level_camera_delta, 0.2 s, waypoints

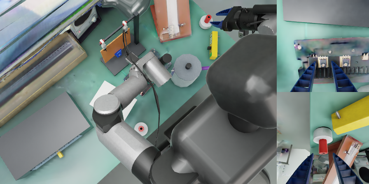R 353 1109 566, -52 76 39, -60 0 -80, 46. L 20 1173 302, -14 98 15, 67 -2 74, 36. Camera 1202, 0 98 19, 100 0 0

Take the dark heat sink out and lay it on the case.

R500500500 L500506499500500500501
